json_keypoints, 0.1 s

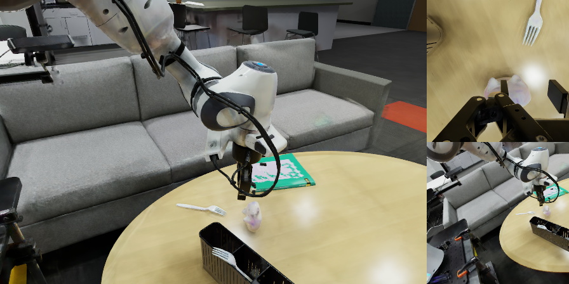R 716 102 123, 0 11 -99, 47 87 10, 52. Camera 391 -423 601, 37 80 -48, 91 -42 0
{"arm": {"points": [716.2, 89.0, 242.1, 698.6, 71.0, 119.4, 732.7, 133.9, 126.3]}}

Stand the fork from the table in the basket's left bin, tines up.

{"arm": {"points": [703.9, 121.7, 226.1, 674.1, 105.7, 105.6, 715.2, 164.3, 108.9]}}
